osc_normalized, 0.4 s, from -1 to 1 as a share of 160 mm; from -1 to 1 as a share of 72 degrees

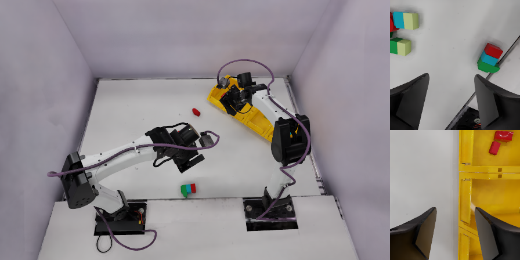R 447 -184 120, 46 34 -82, 74 -66 15, 52. L 168 42 153, 24 -33 -91, -89 -45 -7, 64. Camera -171 6 947, 51 -1 -86, -2 -100 0

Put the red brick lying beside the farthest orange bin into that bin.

[0.179, 0.604, -0.040, 0.106, 0.001, 0.066, -0.10, -0.315, -0.167, -0.339, 0.110, 0.061, -0.178, -0.35]
